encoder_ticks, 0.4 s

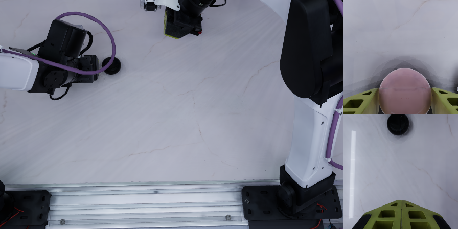R joints 25 115 98 -60 -26 -61, 363 -54 128, -2 49 -87, 100 1 -1, 0. L joints -28 98 40 1 -16 -22, 347 172 16, 59 -1 -81, -1 -100 0, 50. Camera -98 -51 706, 41 -1 -91, -2 -100 0
2337,3357,3164,1365,1749,1350,0,1727,3166,2508,2065,1868,1799,50

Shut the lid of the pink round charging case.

2337,3357,3164,1365,1749,1350,0,1727,3169,2512,2058,1870,1797,63
